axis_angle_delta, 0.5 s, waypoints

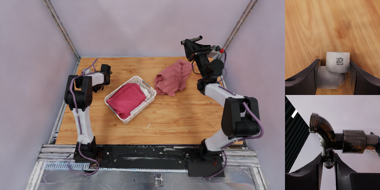R 468 -193 386, 85 34 40, 38 12 -91, 19. L 446 392 23, 25 81 -53, 96 -28 2, 49. Camera -115 12 855, 51 2 -86, 2 -100 -2

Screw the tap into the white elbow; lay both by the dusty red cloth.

right position: 0.0 0.0 0.0; rotation: -0.25 0.97 -0.06 0.1; gripper: 0.0
left position: -0.4 0.0 -0.1; rotation: 0.05 1.00 0.03 2.2; gripper: 0.8
